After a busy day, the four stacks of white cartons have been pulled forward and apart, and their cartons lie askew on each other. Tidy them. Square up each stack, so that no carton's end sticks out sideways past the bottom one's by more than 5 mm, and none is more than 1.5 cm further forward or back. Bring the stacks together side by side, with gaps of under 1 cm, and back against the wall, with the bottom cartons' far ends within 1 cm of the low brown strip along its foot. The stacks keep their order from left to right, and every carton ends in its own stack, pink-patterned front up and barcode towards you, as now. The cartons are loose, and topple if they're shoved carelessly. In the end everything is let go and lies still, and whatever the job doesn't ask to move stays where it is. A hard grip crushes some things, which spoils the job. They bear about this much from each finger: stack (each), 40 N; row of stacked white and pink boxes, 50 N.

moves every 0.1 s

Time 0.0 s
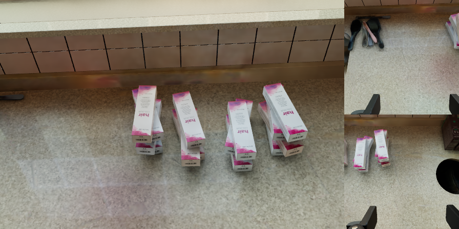C550 R593622345500588548600498503088 L411623342500587549600501500087

R499506504501499500500 L505506505501501500500
R498512508502499500500 L509512510502502500500
R496527518504497501500 L520526522504505500500
R494537525505496501500 L527535530505506500500
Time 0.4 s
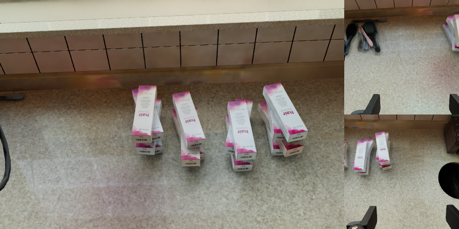C550 R592625348499586551600498505088 L414626345501586551600501498087

R492550533507494501500 L538549540507508499500
R491555537508493501500 L541554544508509499500
R490561541509492502500 L546560548509511498500
R490563542509492502500 L548561550509511498500
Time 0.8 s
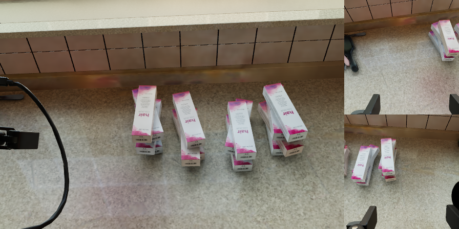C550 R589645361493580559599499513088 L429645361508580559599501486087

R490563541509493502500 L548561549509511498500
R491561540508493502500 L546560548508510498500
R491553535507494502500 L540553542507509498500
R492548531507494502500 L536547538506508498500
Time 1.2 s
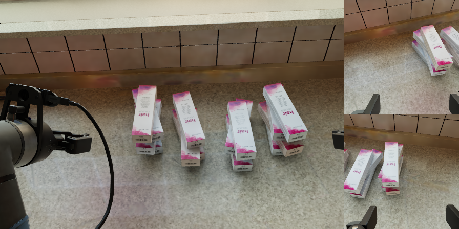C550 R585669377484572567597500523088 L447669380519573566596500472087

R494534522505496502500 L526533526505506498500
R497525515503497501500 L518524519503504499500
R499511507 L508511508
R500505503 L503505504
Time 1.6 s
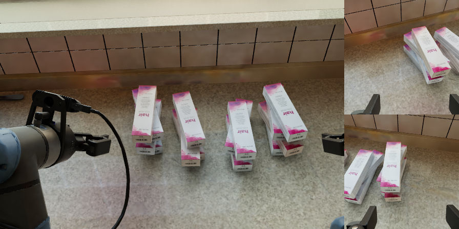C550 R584677383481569570597500526088 L453677386523570567595500467087

hold
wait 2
R495507503503500501500 L505502501501498499500
R491514506505501502500 L511504501502497499500
R483528511510501503479 L525512500504494499500
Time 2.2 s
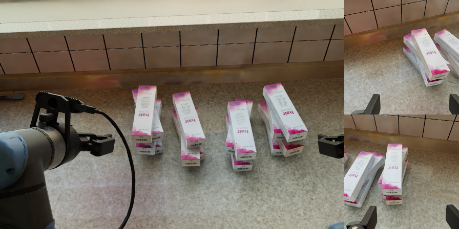C550 R582680384481566573597500525087 L456678387522568570595500470087

R478535514513501503479 L535517500505492499500
R474542516515501504481 L547523501506488499500
R475541516515502504500 L553525502507486498500
R481532512511502503500 L560529502508484499500
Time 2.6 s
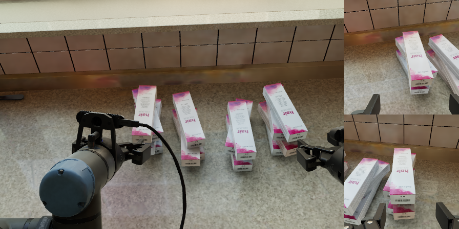C550 R574692390479552583597500524067 L470684387513563576598501483087

R487523507508501502500 L562530502509484499500
R494510503503500501500 L563530502508484500478
R497505501 L562529502508484500478
L558527502508485500480
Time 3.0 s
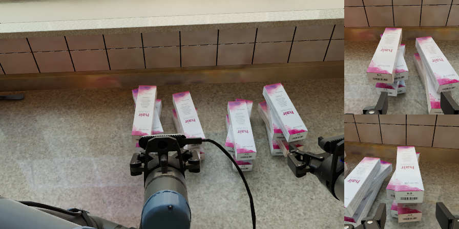C550 R571698391479546586597500523067 L495696388495553585600501506067

L554526501508486501500
L544522500506489501500
L537519500505491501500
L522512500503495500500
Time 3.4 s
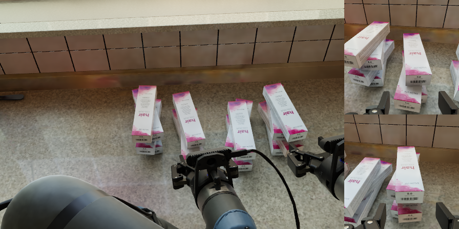C550 R571697391479546586597500523067 L511703388482546587598500520065

L513507500502497500500
L503503500
L502502500
hold
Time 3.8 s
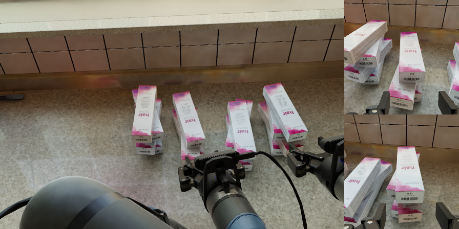C550 R571697391479546586597500523067 L513704388481545587598500521065

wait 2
R499502505 L499504506
R498505509 L498506512
R497508517500500500490 L495509523499500500490
R496510521500500500490 L493509530499500500490
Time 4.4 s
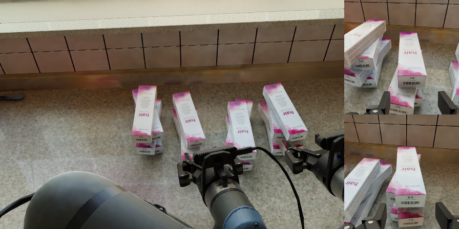C550 R570699395479546586597500523061 L512706394481545587598500521059

R495507523500500500491 L492507533499500500492
R495505521 L493504531
R497502514 L496501520
R499502508 L497501511
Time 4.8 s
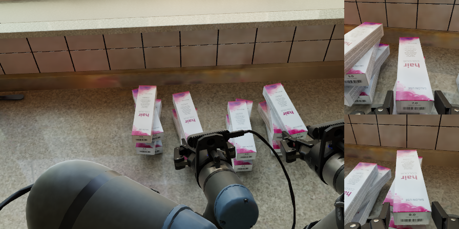C550 R568700402479545587597500523057 L510707403481546587598500521056

R500501502500500500482 L499501502500500501482
R500501501500500500482 L499501501500500501482
R500501500500500500484 L500500500500500500484
R500500500500500500494 L500500500500500500493
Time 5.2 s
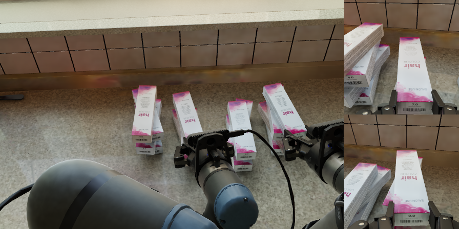C550 R568700402479545587597501523044 L510708404481546587598501521044

R500498500500500500495 L500498500500500500494
R500496500500500500495 L500496500500500500494
R499495502500502500490 L499494498500501500490
R498494503500503500490 L499493496500503500490
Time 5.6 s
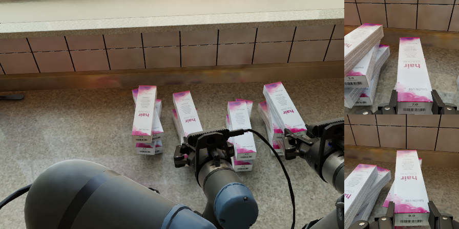C550 R568699402479546587597500523044 L510707404481546587598501521044

R494496508500508500490 L497494491501508500490
R490497511500512500490 L495496487501512500490
R487499514500516500490 L494498483500514500490
R488499514500516500490 L494498483500514500490
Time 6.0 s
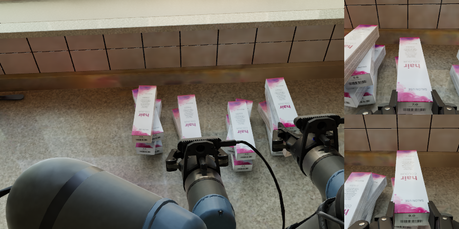C550 R565699406494546589600500507044 L508706398494546589600501506044

R491500511500512500490 L496500488500510499490
R494502507500508500490 L497501494501506499490
R497505503500503500490 L499503498
R498506502 L499504499
